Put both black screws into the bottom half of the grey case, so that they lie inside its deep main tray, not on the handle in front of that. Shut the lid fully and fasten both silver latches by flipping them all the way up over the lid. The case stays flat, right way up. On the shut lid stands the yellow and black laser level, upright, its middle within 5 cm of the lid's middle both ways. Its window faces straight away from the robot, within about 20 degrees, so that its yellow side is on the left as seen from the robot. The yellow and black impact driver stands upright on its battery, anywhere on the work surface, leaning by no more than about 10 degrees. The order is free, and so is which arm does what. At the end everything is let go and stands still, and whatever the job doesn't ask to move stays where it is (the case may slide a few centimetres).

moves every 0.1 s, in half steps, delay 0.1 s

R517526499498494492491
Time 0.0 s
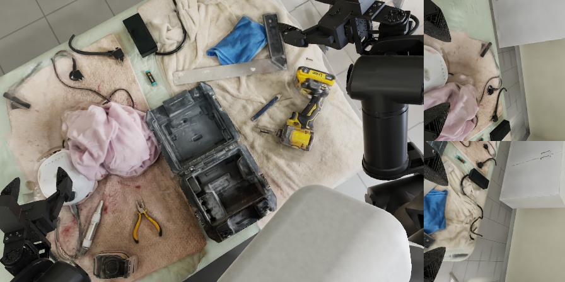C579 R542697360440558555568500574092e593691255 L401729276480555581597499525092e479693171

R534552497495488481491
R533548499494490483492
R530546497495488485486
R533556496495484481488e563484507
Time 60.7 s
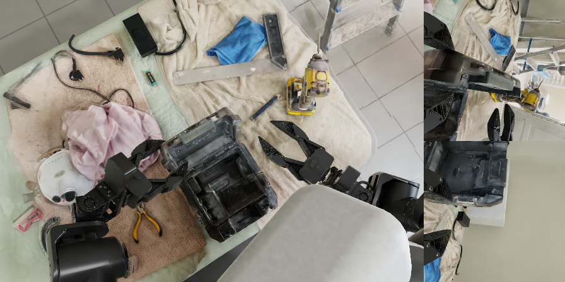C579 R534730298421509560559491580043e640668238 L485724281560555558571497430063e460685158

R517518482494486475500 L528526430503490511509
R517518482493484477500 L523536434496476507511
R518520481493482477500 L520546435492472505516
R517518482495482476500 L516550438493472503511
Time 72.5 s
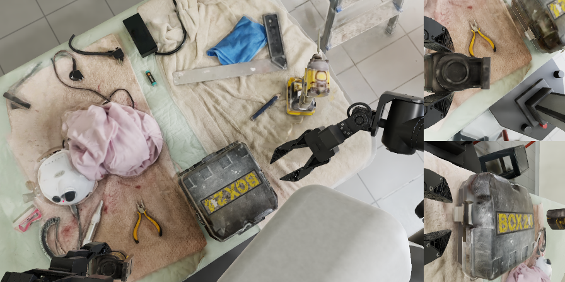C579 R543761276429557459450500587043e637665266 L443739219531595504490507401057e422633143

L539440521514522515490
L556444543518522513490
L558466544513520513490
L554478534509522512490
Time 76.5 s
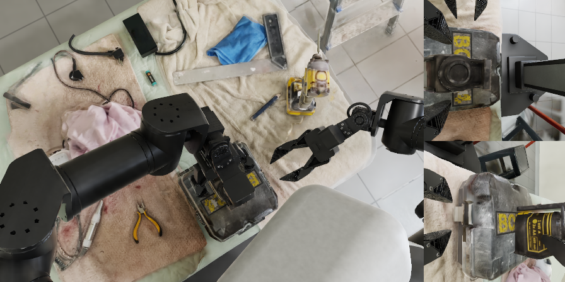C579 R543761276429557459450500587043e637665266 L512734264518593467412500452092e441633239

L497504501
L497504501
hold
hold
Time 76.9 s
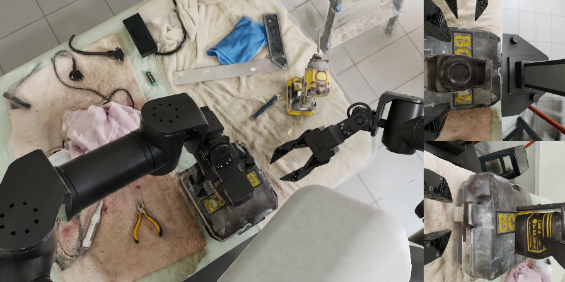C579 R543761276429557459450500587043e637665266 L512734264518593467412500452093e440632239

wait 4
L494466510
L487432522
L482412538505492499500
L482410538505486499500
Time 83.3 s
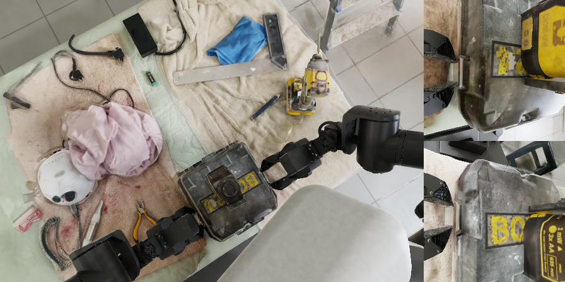C579 R538768272453584474450499587034e636666265 L494769245544585528551501414034e419651192

R505496503520500466490e474530494 L498494496481502533490
R505496503519500467490e463538496 L499492497481502533490
R505496503518500469490 L498492499481502533490
R502496501510500483514 L502496501490502517514
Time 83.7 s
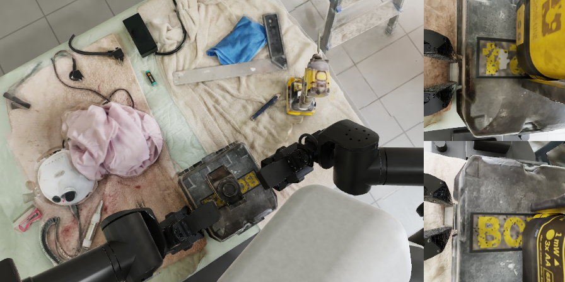C579 R540767273477596488450499587034e630671265 L492768244520597513550501414034e423652204

R500498500503500495509 L505498503498502503510
R499500502501500498508 L504500500500500500508
hold
hold
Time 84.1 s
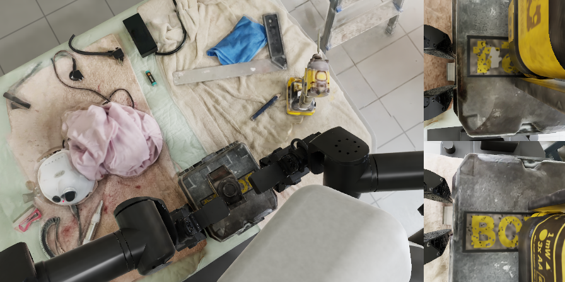C579 R539767273478597489450499587042e628673266 L493767244520597513550501413042e425653207

R504502500
R504500500
R502500501492500514500 L497502501508500486500
R500500500483500529500 L499500502517500471500
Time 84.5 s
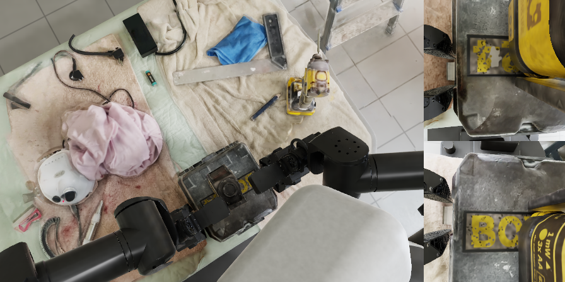C579 R539767272474595486450499586042e630671266 L494767245524596515549502413042e423653204

R506502506481500533500 L492502493518498466500
R506502506482502531500 L492502490517498468500
R508502507482502531500 L491506492517498468500
R509504505482502531500 L492508490517500468500
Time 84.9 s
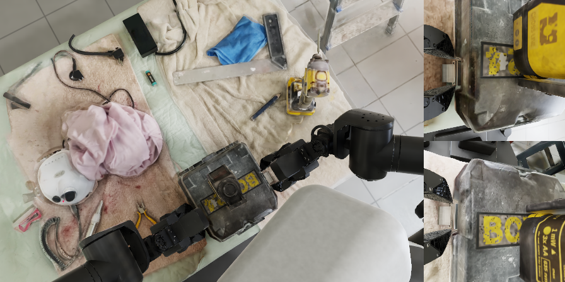C579 R538766272451583472449499586042e637665265 L495766246548583529550502413042e418650190

R509506508482502531500 L490508489517500471500
R509506505482500531500 L490508489516498470500
R506506506482500531500 L490510489517498468500
R501504505482502531500 L490512494518500469500
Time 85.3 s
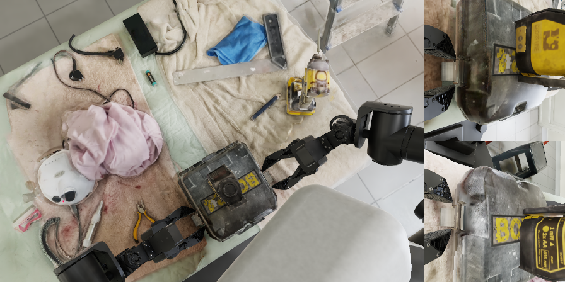C579 R538766272433564461449499586042e636667263 L494766246566564540550501413042e419654183

R501506505490502517460 L492512493509500485460
R501508505498502503460 L494512494501500498460
R496498502501500503466 L500500500500500500467
R497498501501500503467 L500500500500500500467
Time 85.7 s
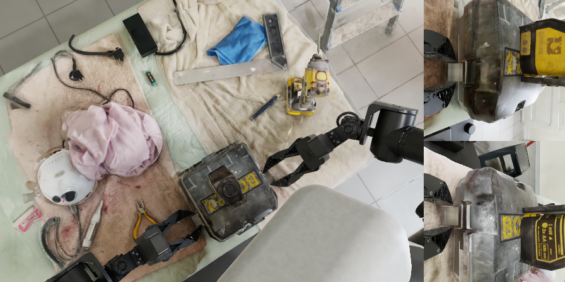C579 R539767272429557459450500587034e632670263 L494767245570557542550502414034e421658182

R497498501502500501467 L500500500500500500467
R501496503508500486490 L498500499492500514490
R502494504516500472490 L495498497483500529490
R502492504521500468490 L495492497480500534490
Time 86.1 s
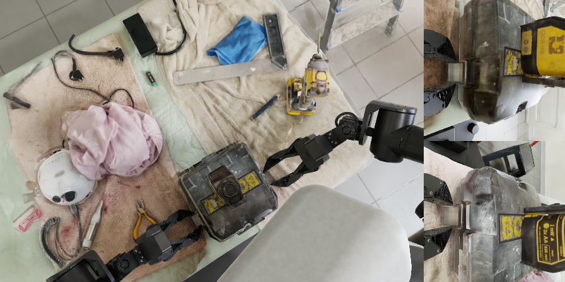C579 R539767272435566462450500587034e635668263 L493767245564567538550501414034e420655183

R502492504521500468490 L493490496481500533490
R502490504521500468490e513488498 L495490497481500533490
R502490504519500467490e500502496 L498490496482500534490
R502490504519500467490 L499490497482502534490
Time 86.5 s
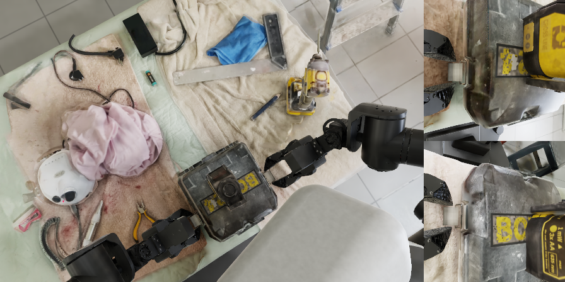C579 R540766273454585474450499587034e638664265 L492767244544585528551501414034e418649189

R503490502519500467490 L499490497481502533490e512496577
R502490501519500467490 L500488500481502533490
R499492502519500467490 L499488502481502533490
R497494501512500484514 L501492503490502517514
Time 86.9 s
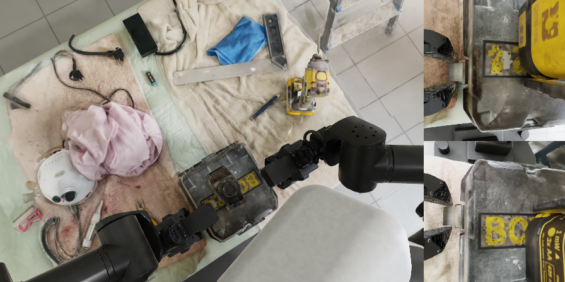C579 R542765274477597488450499587034e633669265 L491765243521597513550501414034e421650202

R496498500504500498509 L502498504500502504510
R497498501500500500508 L503500502500500500508
hold
hold
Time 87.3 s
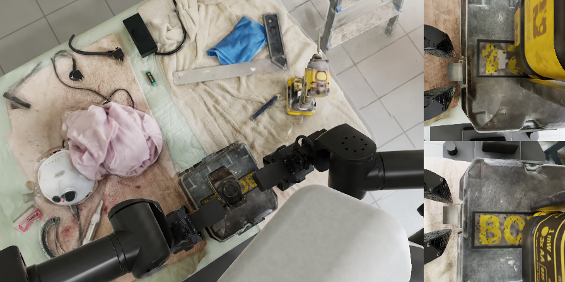C579 R541764274478597488450499587042e630671266 L491765243520597513550501413042e422651206

hold
hold
R500500500492500514500 L500500500508500486500
R498500499484500528500 L502500501517500471500
R510502511482502531500 L490502489517498468500
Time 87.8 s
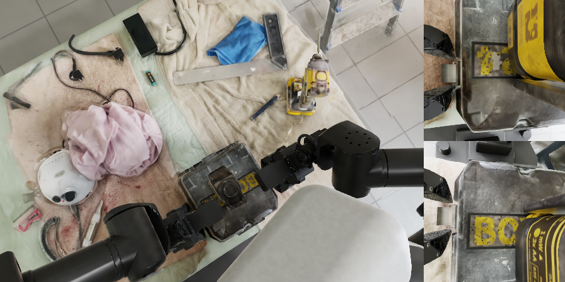C579 R539763272464591480449499586042e634667265 L493764245534592521549502413042e420649198

R511504509482502531500 L488504488517500468500
R513506510483502529500 L489506491518500469500
R510506506482500531500 L488508488516498470500
R509504508482500531500 L492508490516498470500
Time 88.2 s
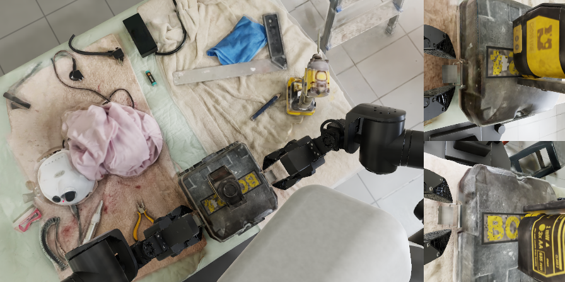C579 R539763272444576468449499586042e638663264 L493763245555576533549502413042e417649185

R509506508482502531500 L491508492517498468500
R506506506482502531500 L492510490517498468500
R505506508482502531500 L490512494517498471500
R503504507481502533500 L495510497518500469500
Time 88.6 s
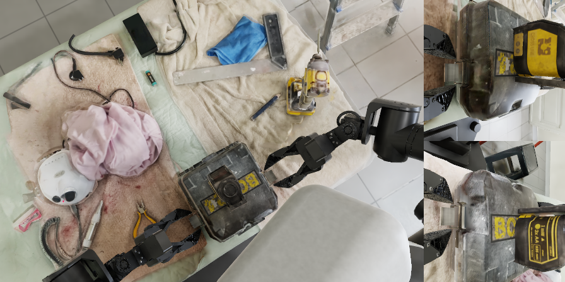C579 R540763272428555458449499586042e633669262 L493762245572555543550502413042e421656181

R503506507482502531500 L495510497518502469500
R502508508490502517460 L495512497509500485460
R499506509498502503460 L495514497501498498460
R498498503502500501466 L500500500500500500467
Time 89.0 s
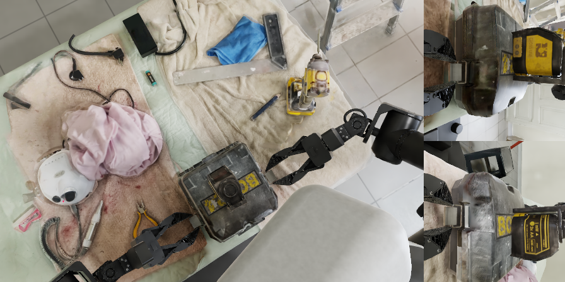C579 R540764273422544455450500587034e627676261 L492764244577545545550502413034e425663182

R498498503502500501467 L502500501500500500467
R498498503502500501466 L501500503500500500467
R498498503
R498498503
R498498503
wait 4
R501496503508502486490 L500498500492500514490
R501494503516502472490 L498496499483500529490
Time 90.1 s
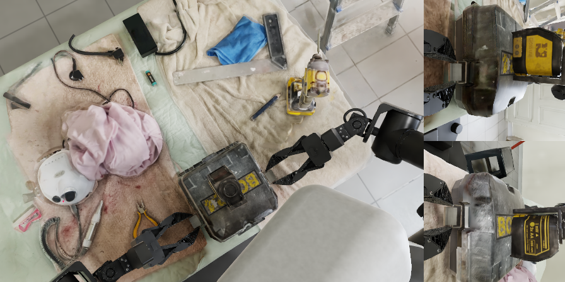C579 R540764273424548457450499587034e628675261 L492764244577545545550501414034e425663182

R500500500500500500490 L500500500500500500490
R500500500500500500490 L500500500500500500490
R502510501503502490490 L497516493494498506490
R502496501
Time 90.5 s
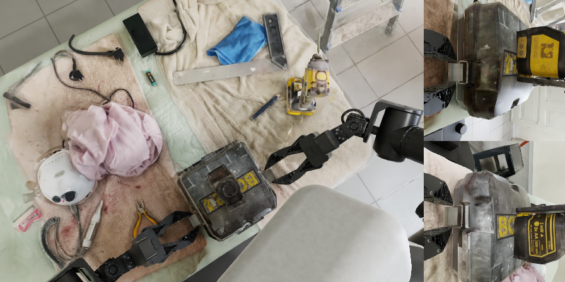C579 R540763274427554459450498587034e632671262 L492765245574551544551501414034e424661182

L500508496
L500508496
L500506496
L500504496
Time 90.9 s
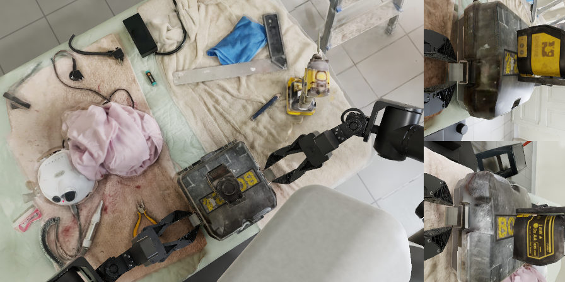C579 R540763274426554459450498587034e633670262 L492766245574550544551501414034e424661182

L500504496
R501502498498500499514 L500504496499500502514
R501502498498500499509 L500504496499500502510
R503502499499500497507 L499502495500500500508
R502502497
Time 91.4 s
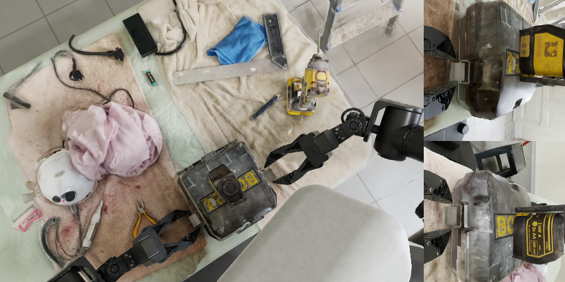C579 R540763274427554459451499587042e633670262 L492766245574551544551501414042e424661182

hold
R502502497
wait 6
R500500500496500507500 L500498500502500497500
R498500499493498512500 L500494500504502493500
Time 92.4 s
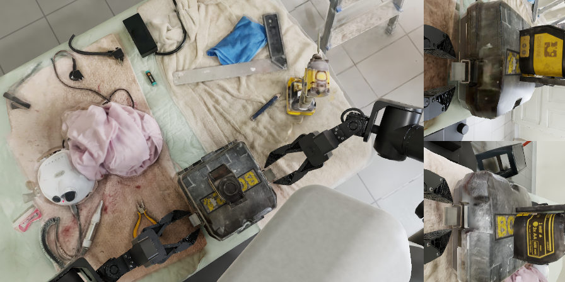C579 R540763274426553458450499587042e632671262 L492766244575549544551501414042e424662182

R496502502492500514500 L501494503504502493500
R494502506491500515500 L499490506507500492500
R495502504495500509460 L500494504503500495460
R496502507501500503460 L501500503501500498460
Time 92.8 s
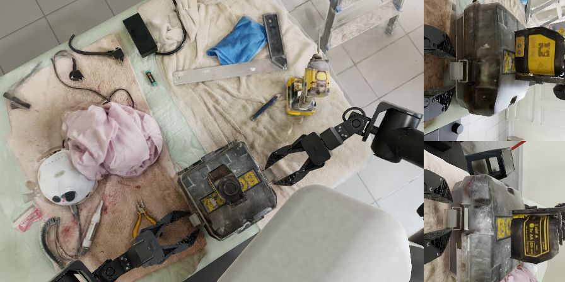C579 R540764274422544455450500587034e626676262 L491765244577545545551501414034e425663182

R499498502502500501467 L503498502500500500467
R499498502502500501466 L503498502500500500467
R499498502499500502466 L503498502500500500467
hold
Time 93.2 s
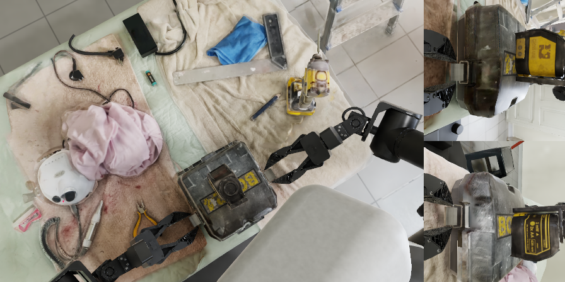C579 R540764274422544455449500586034e626676262 L492765244577545545551501414034e425663182

hold
hold
hold
R500498500503500499490
R500498500505500496490 L502498501498500503490
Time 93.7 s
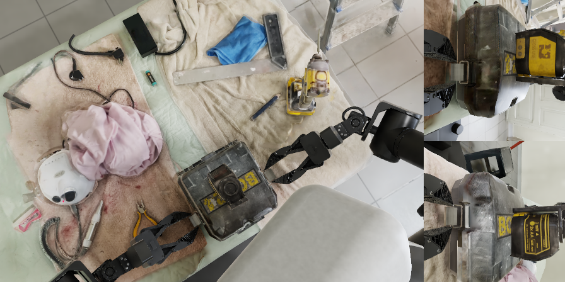C579 R540764274423545455449499586034e627675262 L492765245576546545551501414034e424662182

R498498499504500493490 L500498500496500507490
R498498499505500491490 L498496499495500509490
R498496499506500490490 L498496499494500510490
R498496499507500488490 L498494499494500510490
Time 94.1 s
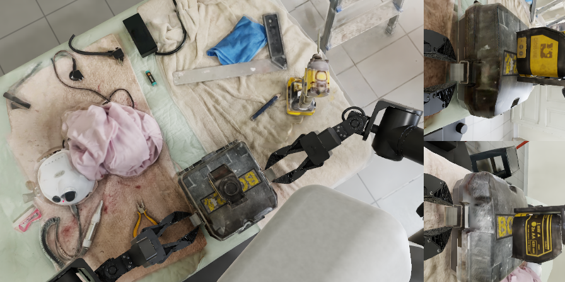C579 R540764274426552457449499586034e631672262 L492765244573553543551501414034e422658181

R498496499507500488490 L498494499493500512490
R498496499508500486490 L498494499492500514490
R498496499509500485490 L498494499493500516490
R498494499510500483490 L498494499491500518490
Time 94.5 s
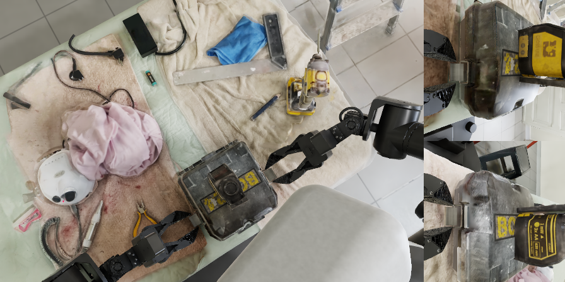C579 R540763274432562460449500586034e636666264 L491764244566563540551501414034e419652181

R498492499511502481490 L498492499489500519490
R498492499514500480490 L498492499489500519490
R498492499515500479490 L498492499488500521490
R498492499516500477490 L498492499486500524490
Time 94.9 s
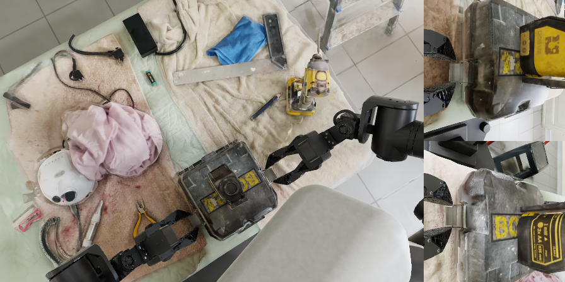C579 R540763274443576467450500587034e639662265 L491763244555576533550501414034e416648183

R497490498516500477490 L500492500486500524490
R497490498516500477490 L500492500486500524490
R496490500515500474490 L500492500485500526490
R494490499515498474490 L502492501485500526490
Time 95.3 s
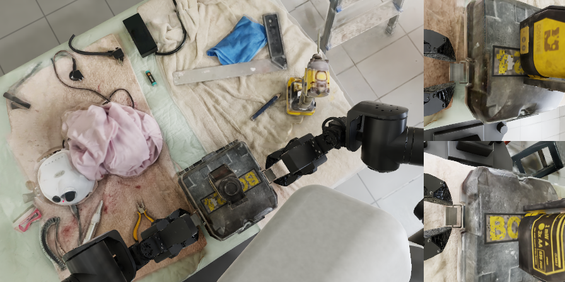C579 R541762274459588477450500587034e638663266 L491762244539589524551501414034e417646191

R494490499516498477490 L501492503486500524490
R494490499515500479490 L501492503486500524490
R494492499515500479490 L501494503487500522490
R492492498514500480490 L501494505488502521490
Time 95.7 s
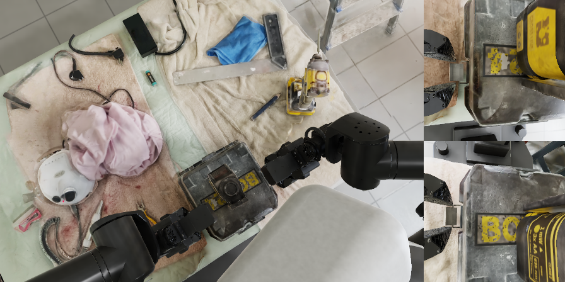C579 R541761274473595485450500587034e633667267 L491761243525596516551501414034e419647201

R493494500508500491514 L501496505493500512514
R493496500501498498509 L501498505499500502510
R496496502502500501508 L502500504501500498508
L496502500
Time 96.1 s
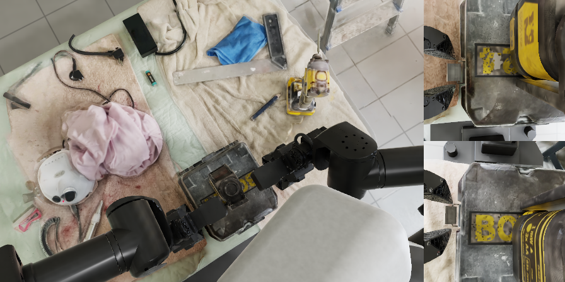C579 R540761274478597488450499586042e629670269 L492761244521597513550501413042e422649206

L494502499
L494502499
L496502500
R509504505493500512500 L490504497507498488500
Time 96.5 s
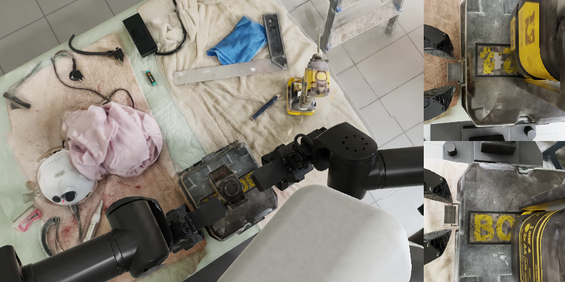C579 R540760274477597488450499586042e632668268 L491761244521597513550501413042e420648203

R514508511485500526500 L486506492515500474500
R526512523484502528500 L476510478515498471500
R529514522484502528500 L477512477515498471500
R526516515484502528500 L476516481515498471500
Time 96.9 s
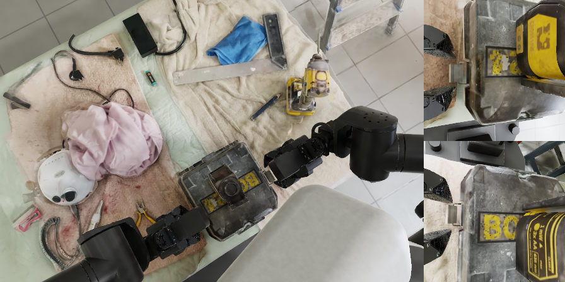C579 R541761275455586475449498586042e639662266 L490761244543586526549502413042e416645189

R526518515484502528500e513492487 L477520480515498471500
R519516511482500526500e500512481 L481520484515498471500
R517518510482502526500 L485520486515498471500
R505512508483502529500 L492516490515498471500
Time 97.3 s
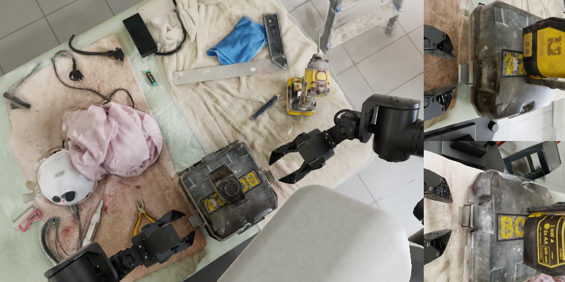C579 R544763276438570464449499586042e639663264 L488763242561570537550501414042e416648180

R501510505483502529500 L497514493515500471500
R500508504491502515469 L499512497509500485470
R501508505497502501469 L495512497501500498470
R498498503500500500476 L502500501500500500477
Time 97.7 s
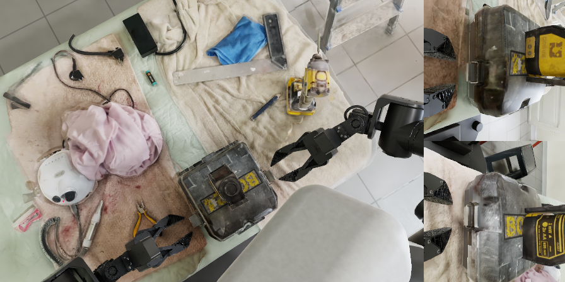C579 R544764276432561460449499586021e636667263 L487765241567562540550501414021e418652179

R499500502500500500491 L502498504501500498491
hold
hold
hold
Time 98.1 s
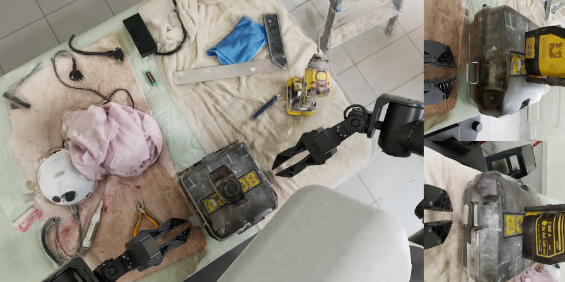C579 R544764276432561461449499586012e636667263 L487765242568562540550501414013e418652179

hold
R490494494 L511494504
R481490489 L520490510
R484482488 L516482512
R491480492 L507478511
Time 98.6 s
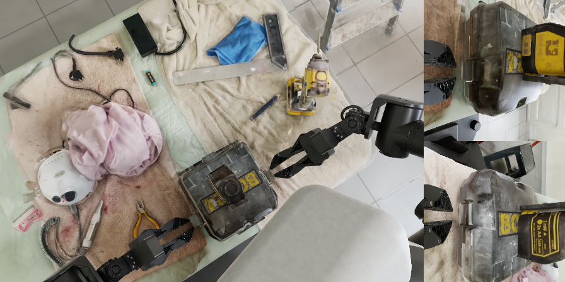C579 R541762275431561460449499586012e636666263 L490763243568562540550500414013e418652179

R493480496 L504476509
R492480498 L505478508
R491482495 L508480507
R488482493 L509482508
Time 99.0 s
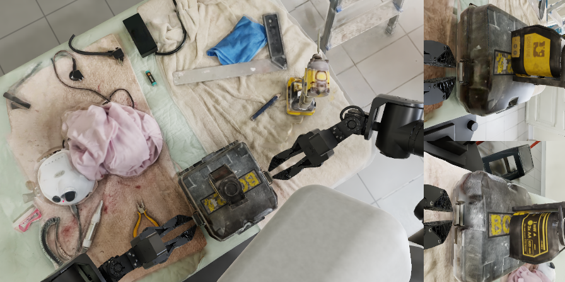C579 R540759274432561460449499586012e638664263 L492759244568562540550501414013e417650179

R488486493 L509488508
R490490494 L509490508
R491494495 L506494506
R490494494 L508494507
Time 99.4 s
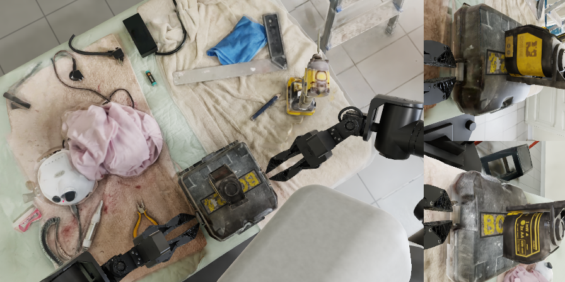C579 R538758273432562460449499586012e639664263 L494757245568562540550501414013e417649179

R486494492 L508496510
R488494493 L508496507
R490494494 L508494507
R491492492 L506494506
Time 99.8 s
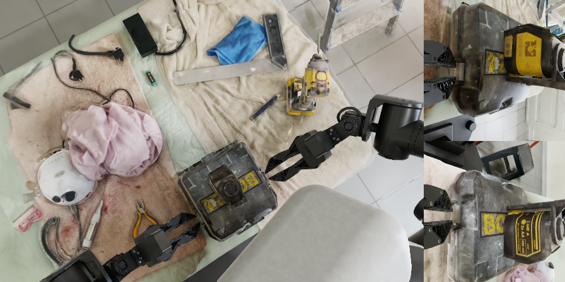C579 R538758273432562461450499586012e639662264 L494758245567562540551501414013e416648178

R491492492 L506494506
R490492494 L506494506
R490492494 L506494506
R491494492 L506494506
R491494492 L506494506
R490492494 L506494506
R490492494 L506494506
R491492492 L506494506
R491492492 L506494506
R490492494 L506494506
R505478503 L490480497
R522464511 L475464487
R534456520501500503514 L458458480502500501514
R541458525502500501514 L451462473499500502514
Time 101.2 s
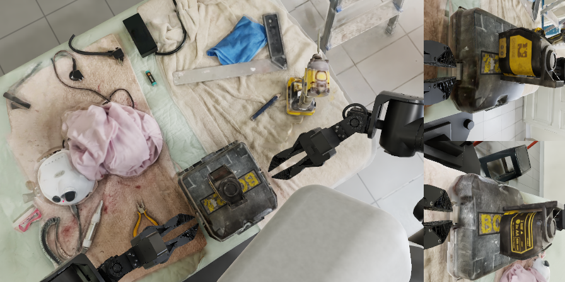C579 R542752275431561461450500587015e642658265 L491752243568561540550501413016e415644174

R542456523502498501524 L453458474499498502524
R541456522500498500518 L453458477501498503518
R523474512500500500512 L469476486501498503512
R506490501502500501505 L486494496500498500505
